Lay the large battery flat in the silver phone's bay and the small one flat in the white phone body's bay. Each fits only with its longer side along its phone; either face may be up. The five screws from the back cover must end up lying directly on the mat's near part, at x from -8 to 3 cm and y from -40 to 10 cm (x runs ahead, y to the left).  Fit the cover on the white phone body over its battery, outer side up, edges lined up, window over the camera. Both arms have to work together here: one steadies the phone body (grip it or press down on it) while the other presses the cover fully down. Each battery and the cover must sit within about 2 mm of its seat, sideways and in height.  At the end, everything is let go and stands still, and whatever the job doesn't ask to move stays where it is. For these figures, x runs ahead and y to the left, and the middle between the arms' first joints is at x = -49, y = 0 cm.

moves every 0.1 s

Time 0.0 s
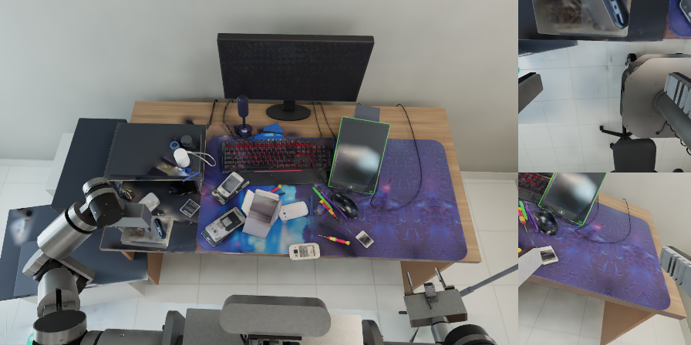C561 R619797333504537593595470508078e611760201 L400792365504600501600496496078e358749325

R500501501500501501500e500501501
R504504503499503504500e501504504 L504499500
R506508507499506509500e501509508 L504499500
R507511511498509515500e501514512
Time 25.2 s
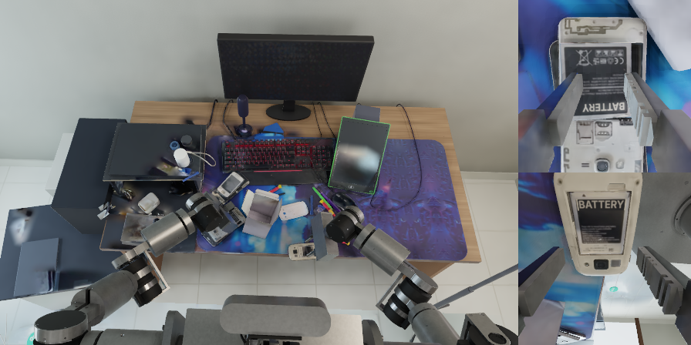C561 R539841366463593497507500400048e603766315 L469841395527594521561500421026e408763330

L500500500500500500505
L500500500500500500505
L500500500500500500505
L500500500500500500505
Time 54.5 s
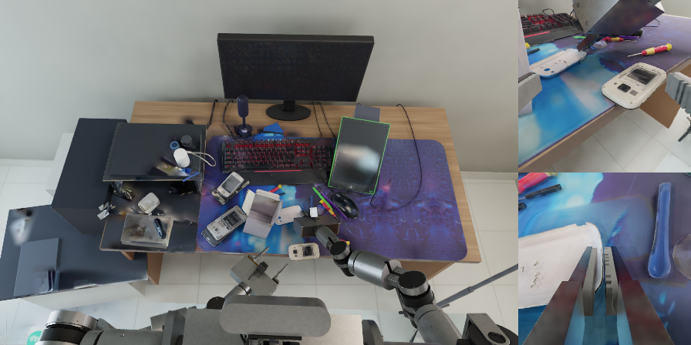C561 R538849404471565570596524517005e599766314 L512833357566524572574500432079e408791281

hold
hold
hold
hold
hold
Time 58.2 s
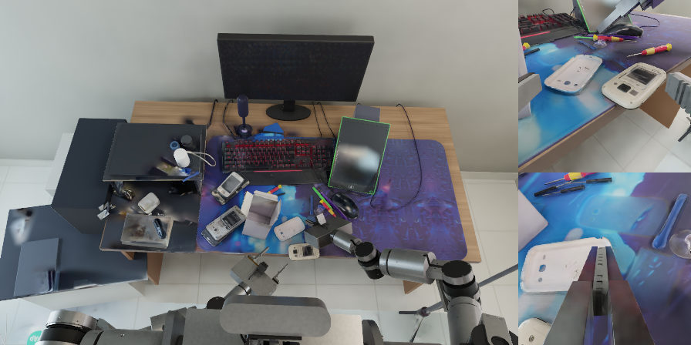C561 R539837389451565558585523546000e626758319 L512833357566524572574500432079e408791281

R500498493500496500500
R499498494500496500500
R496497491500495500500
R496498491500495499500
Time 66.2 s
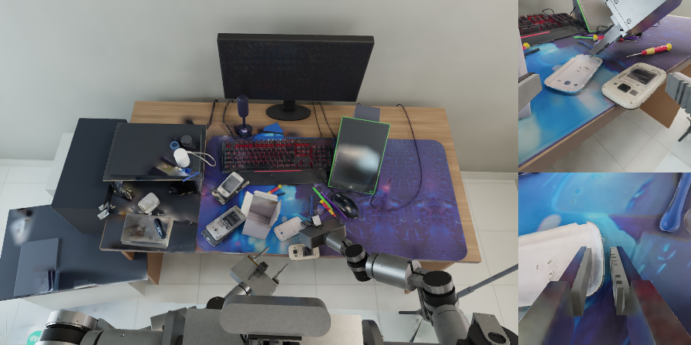C561 R538848393457567560590524538013e615766314 L512833357566524572574500432079e408791281

R500501501500501500495
R499502500500501500494
R499502500
R500502500
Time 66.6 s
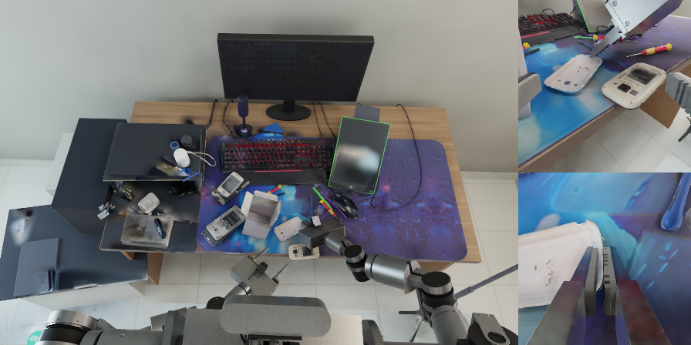C561 R538848393457567560590524537004e614766314 L512833357566524572574500432079e408791281

hold
hold
hold
hold
R500500500500500500496
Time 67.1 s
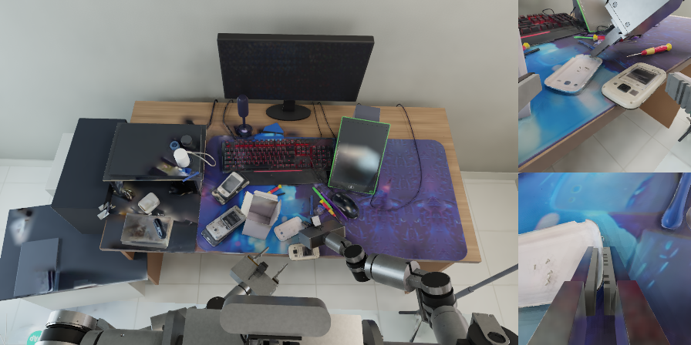C561 R538849393457567560590524537002e614767314 L512833357566524572574500432079e408791281

hold
hold
hold
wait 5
R500500500500500500514
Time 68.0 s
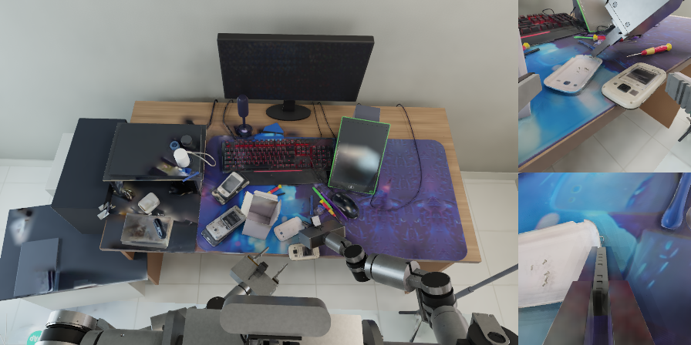C561 R538849393457567560590524537004e614767314 L512833357566524572574500432079e408791281

R500500500500500500508
hold
hold
hold
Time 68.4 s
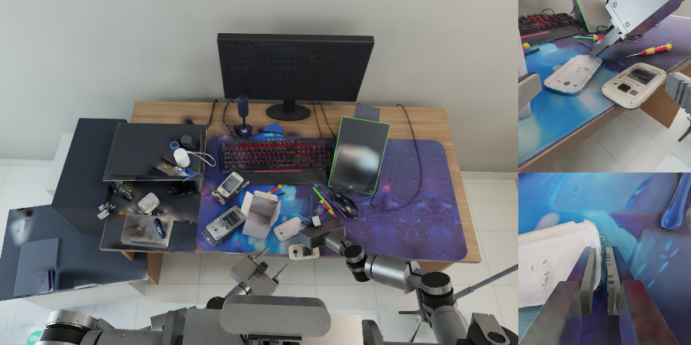C561 R538849393457567560590524537007e614767314 L512833357566524572574500432079e408791281

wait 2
R500501500
R499501500
R499502500
hold
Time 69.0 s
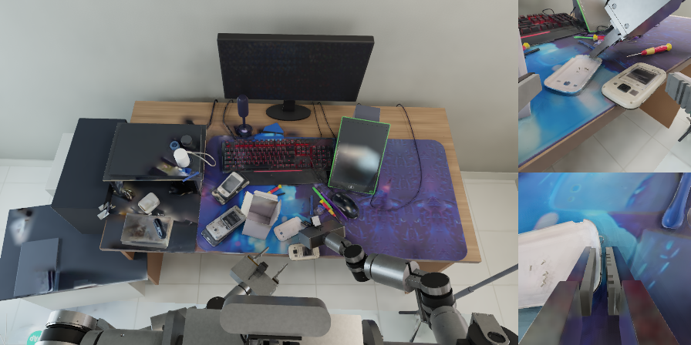C561 R538849393457567560590524537007e614767314 L512833357566524572574500432079e408791281

hold
hold
hold
hold
R500500499500500500493
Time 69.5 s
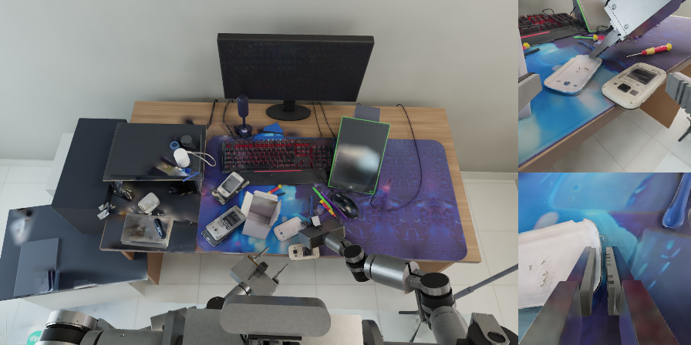C561 R537849393457567560590524537007e614767314 L512833357566524572574500432079e408791281

R500500500500500500493
hold
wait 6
R500499500
R500497500501500498499
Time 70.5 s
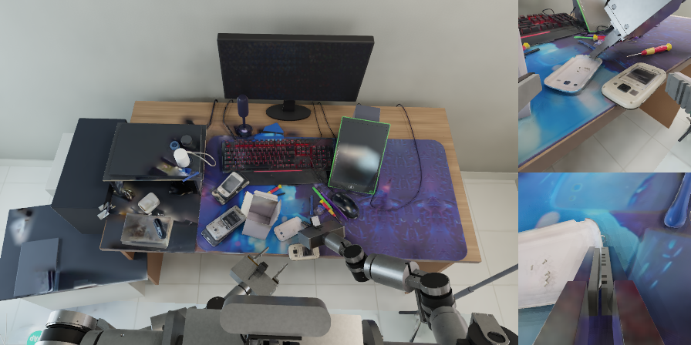C561 R537849393457568560590523537002e614767314 L512833357566524572574500432079e408791281

R498498499501497498499
R497499498500493500499
R494500496500489500499
R492500496500487500499
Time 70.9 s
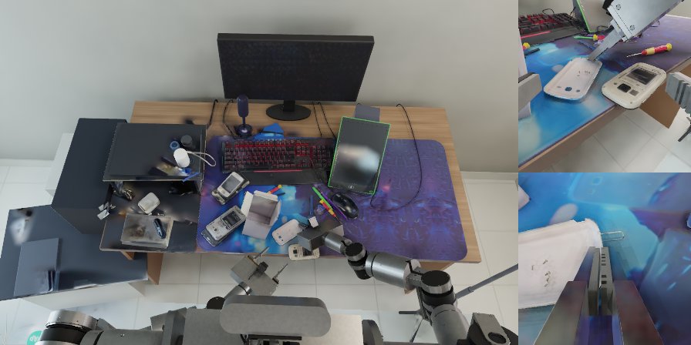C561 R534849391451568555585523548002e614766315 L512833357566524572574500432079e408791281

R489500495500486500499
R488500494500487500499
R488500494500489500499
R490500494500491500499
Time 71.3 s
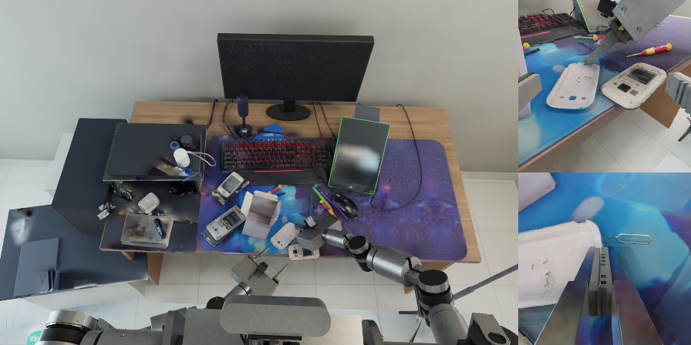C561 R531849389442568545575522562002e612766315 L512833357566524572574500432079e408791281

R491499495500493500499
R491499495500494500499
R492500496500494500499
R493500496500495500499
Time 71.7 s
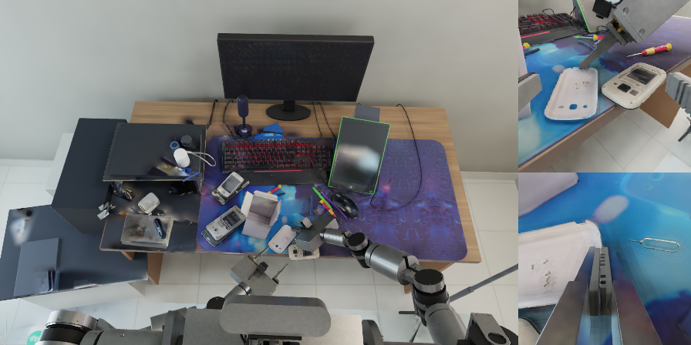C561 R527849388438568540569522569001e609765316 L512833357566524572574500432079e408791281

R495500497500497500499
R497500497
R497500496
R496500496
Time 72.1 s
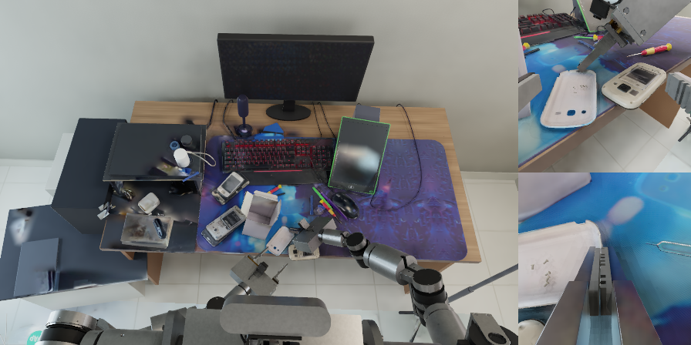C561 R525849386438568539568522570001e609765316 L512833357566524572574500432079e408791281

R497500497
R497500497
R498500497
R498500497
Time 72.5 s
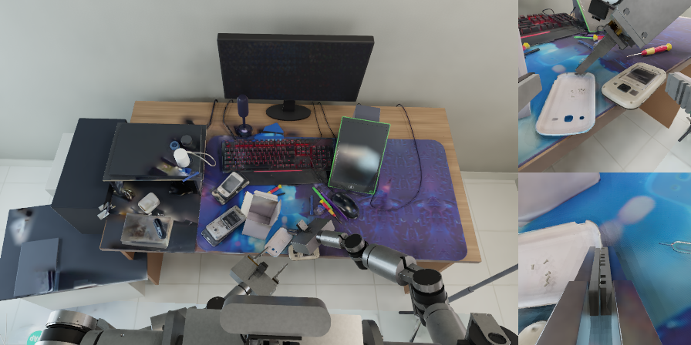C561 R524849385437568538567522570001e609766316 L512833357566524572574500432079e408791281

R498500497
R498500498
R499500499
R499500498
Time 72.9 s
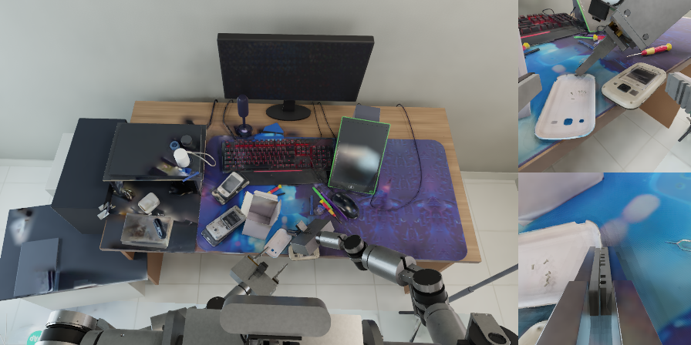C561 R523849384437568538568522570001e609766316 L512833357566524572574500432079e408791281

R499500498
R499500498
R499500498
R499500498
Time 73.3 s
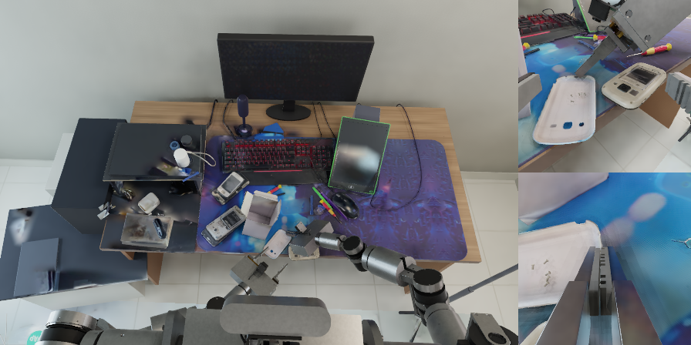C561 R522849383437568538567523570001e609766316 L512833357566524572574500432079e408791281

R498500498
R498500499
R499500499
R499500498
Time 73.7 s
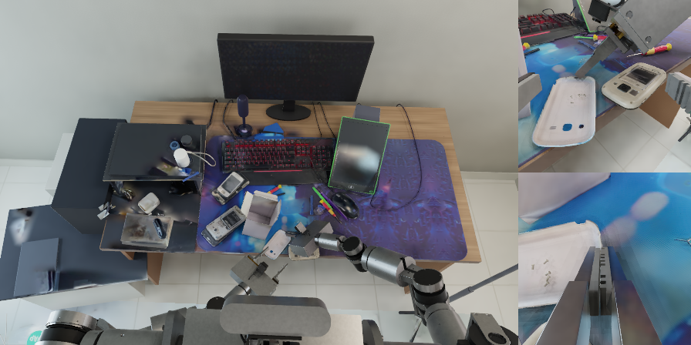C561 R522849383438568539568522570001e609766316 L512833357566524572574500432079e408791281

R499500498
hold
hold
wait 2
R501496500500500500540 L497504504
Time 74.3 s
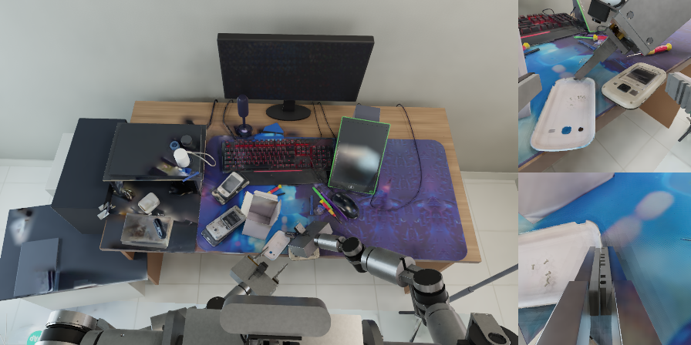C561 R521849382437568538567523570010e610765316 L511834357565524572574500433079e408791281

R502492499500500500540 L495508508499499500500
R503492500500500500540 L495509509499498501500e508500494
R505491499500500500537 L496508508e510500492
R507489497501500500524 L497508506
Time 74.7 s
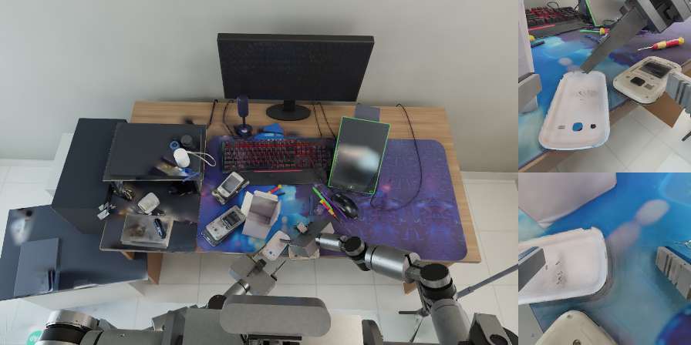C561 R523845381437568538567523570076e614762318 L510838360564526572575500434079e410790280

R509489497501500500505 L497508507500499501500
R508490497 L497508506
R507491498 L497506506499499500500
R506492498 L498505505e506499499
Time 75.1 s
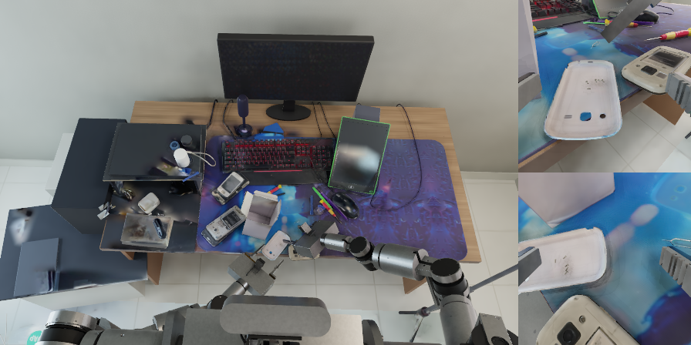C561 R526841379437567538567523570078e620758321 L508841362563527573576500435079e412790281

R504495499 L499503503e506499497
R504496499 L499503502500499501500
R504495497 L499505503
R505494498 L499505503
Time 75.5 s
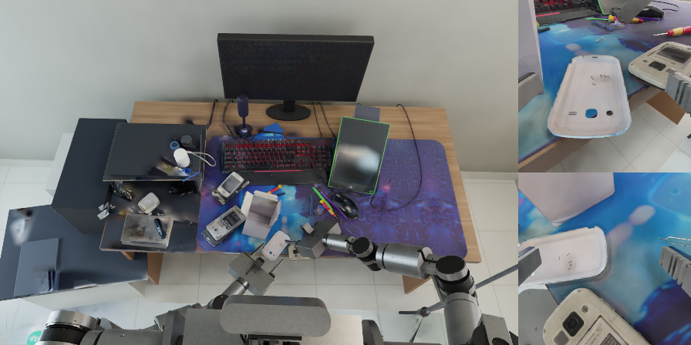C561 R527839378437567539567522571078e622756322 L508843363562528574577500436079e413790281

R505495498 L499504503500499500500
R504495498 L500503503
R504496499 L500503502
R504497499 L500502502
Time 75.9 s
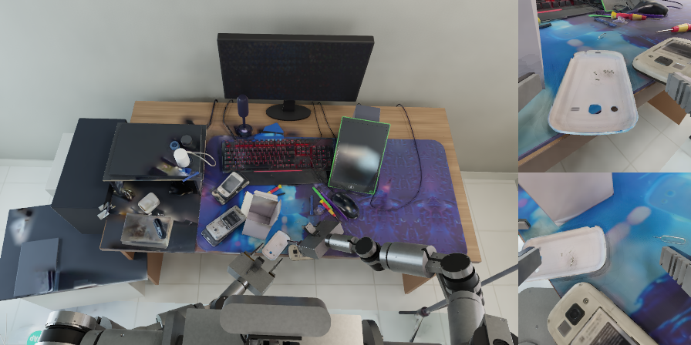C561 R529837378437567539567522571078e625754322 L507845364561528574577500436079e414789283

R503497499 L499502502499500501500
R503497499 L499502502
R502497499 L500502501
R502498499 L500502501
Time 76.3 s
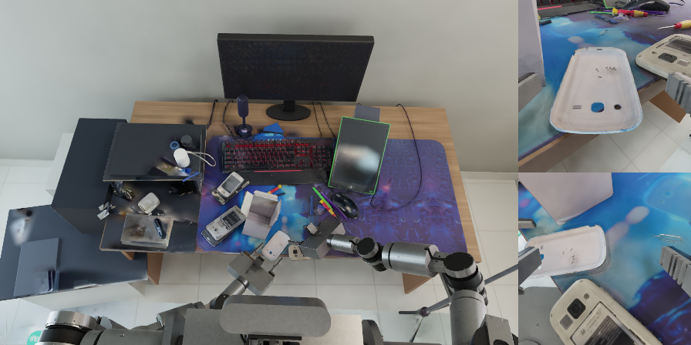C561 R530836377437567539567522571078e626753323 L507846365561529574577500436079e415789283

R502498499 L500502501
R501498500 L500501501500499500500
R501499500 L500501501
R501499499
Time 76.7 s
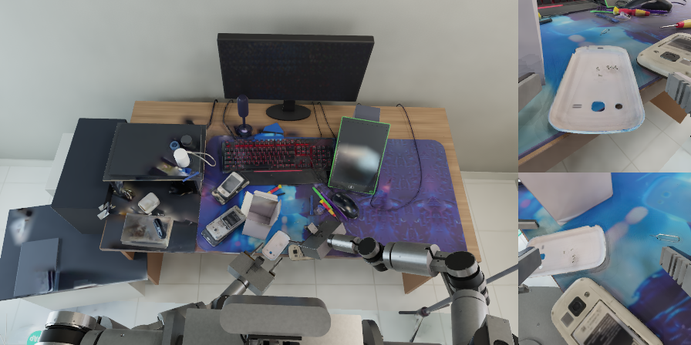C561 R530835377437567539567522571078e627752323 L507846365560529574578500437079e415789284

R502498499 L500502501
R502498499 L500502501
R502498499 L500501501
R501498499 L500502501
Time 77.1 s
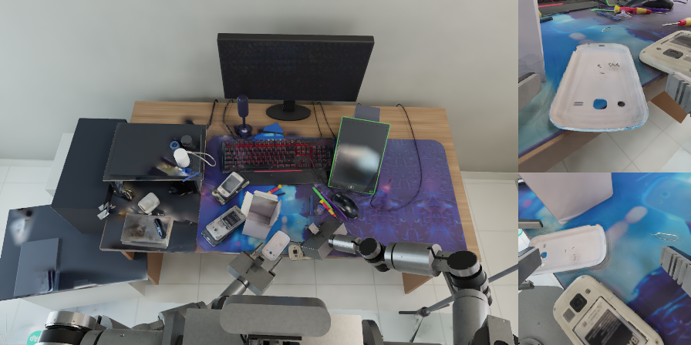C561 R531834376437567539567522571078e628751323 L507847365560529574578500437079e416789284

R502499500 L500502501
R502499499 L500501501500499501500
R502499499 L500501501
R501498499 L500502501
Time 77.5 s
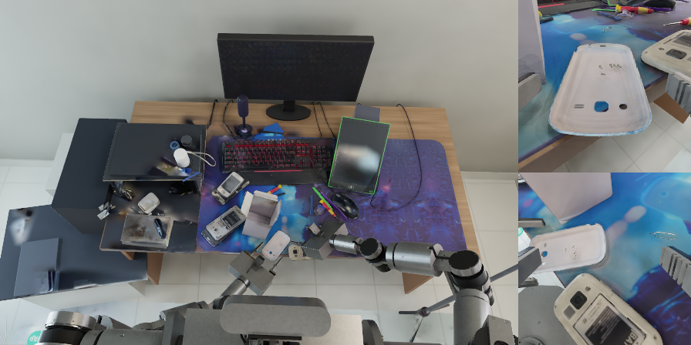C561 R532834376437568539567522571078e629751323 L507848366559530575578501438079e417788285

hold
hold
hold
hold
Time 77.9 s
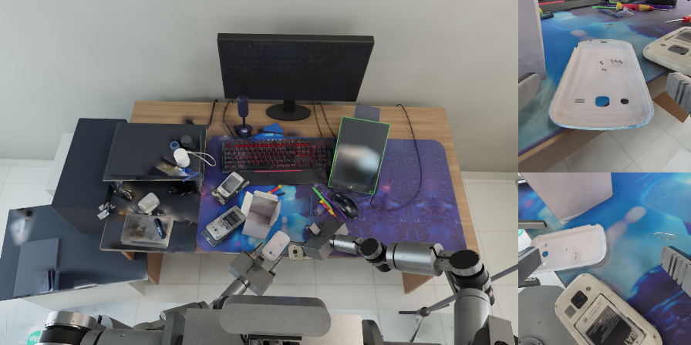C561 R532833376437567539567522571078e629750323 L507848366559530575578500438079e417788285

L500501500500500500492
L500502501500500500492
L500502502
L501502502
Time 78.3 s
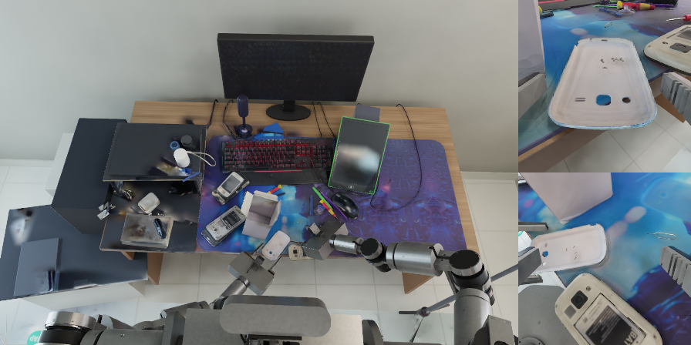C561 R532833376437568539567522571078e629750323 L507849366559530575578500438072e417788286

hold
L500501500
L500502500
hold
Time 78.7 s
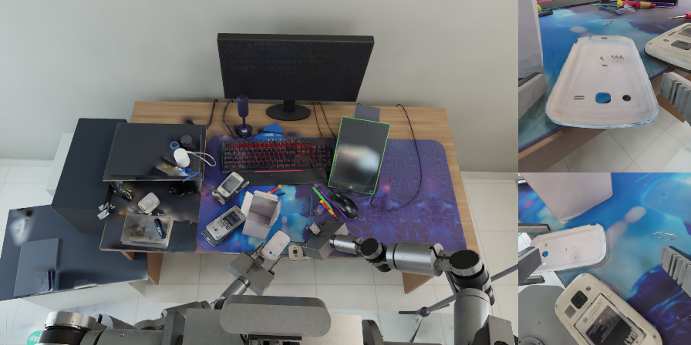C561 R532833376437568539567522571078e629750323 L507849366559530575578500438072e418788287

hold
hold
hold
L500500500500500500495
L500500500500500500495
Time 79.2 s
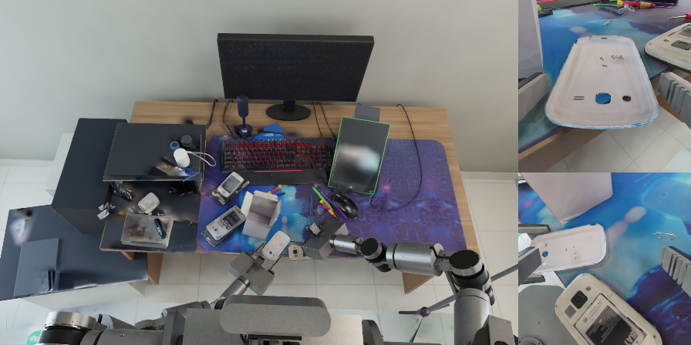C561 R532833376437568539567522571078e629750323 L507849366559530575578500438070e418788287

L500500500500500500490
L500500500500500500490
L500500500500500500490
L500500500500500500490
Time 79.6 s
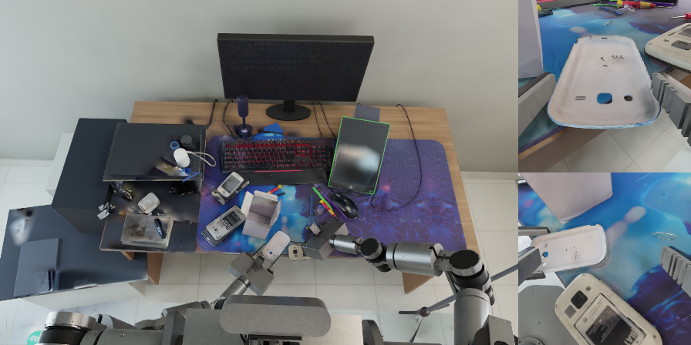C561 R532833376437568539567522571078e629750323 L507849366559530575578500438060e418788287

L500500500500500500490
L500500500500500500495
L500500500500500500495
L500500500500500500495
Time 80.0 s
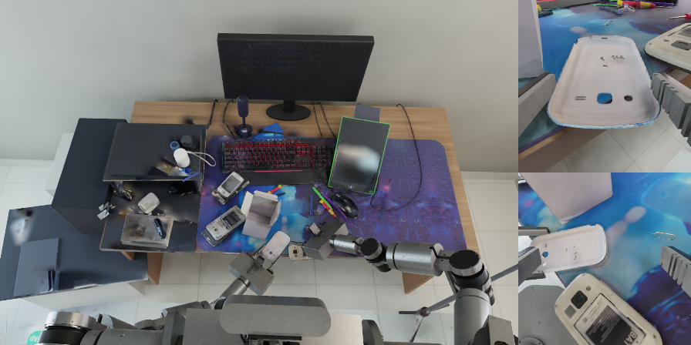C561 R532833376437568539567522571078e629750323 L507849366559530575578500438060e418788287

L500500500500500500505
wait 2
L500496500
L500492500
L500490499
L501490498
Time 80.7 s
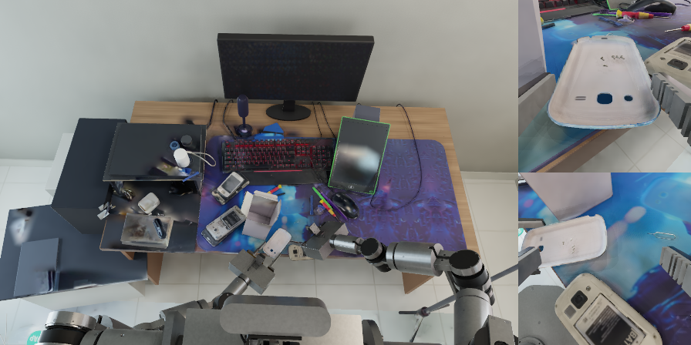C561 R532833376437568539567522571078e629750323 L508845367559529575578501438060e417788285

L501494498
hold
hold
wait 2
R504495499494503501500 L505498499495499497500
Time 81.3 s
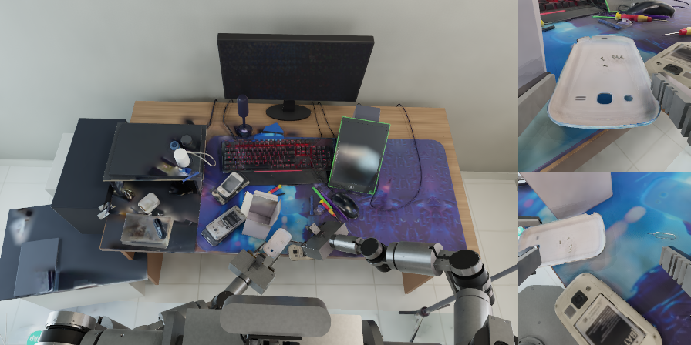C561 R532833376437568538568524569078e629749324 L508844367559530575579500438060e416789283

R507491498488507503500 L510495497490498495500
R506491500491506503500 L509495497491499496500
R505493499491506503500 L509496497490499495500e495499511
R506492498488508504500 L511495497488498494500e493499519
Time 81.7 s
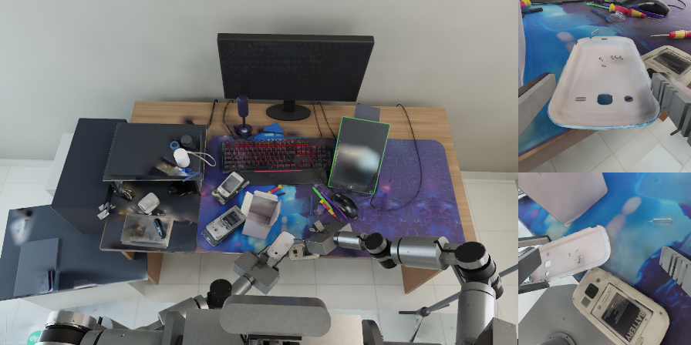C561 R535830375437570533573538557078e631743327 L512843364560538571579485441060e417789283

R504493499491505503500 L507495499492498496500
R504495499491505503500 L508495499492499496500
R504495497488508504500 L511494497489498495500
R503495498491506503500 L508495499492498496500
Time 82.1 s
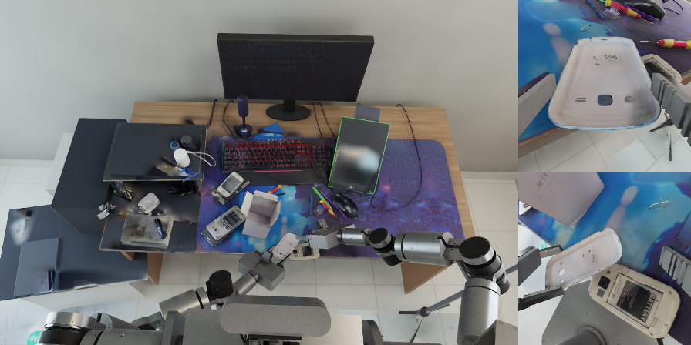C561 R536828374436571529575549544078e632739328 L516840364560543567580473446060e416788288

R503496499491505503500 L508496498493499496500
R503497498489507504500 L509495497491499496500
R502497499491506503500 L508495498491499496500
R502497499489506503500 L504496502490497492500
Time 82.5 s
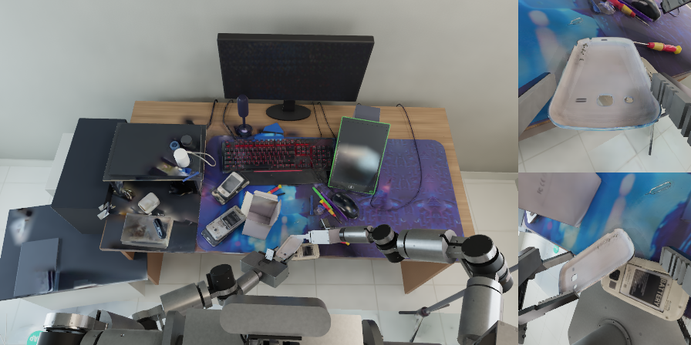C561 R537826373434572524575560526078e633737328 L519839363562548562578460452060e416786294

R503498497486508504500 L500498503488496489500e496499503
R502499497486508504500 L498498504487496488500
R501499498485509505500 L499498504487495487500
R500500498485509505500 L498497504488495486500
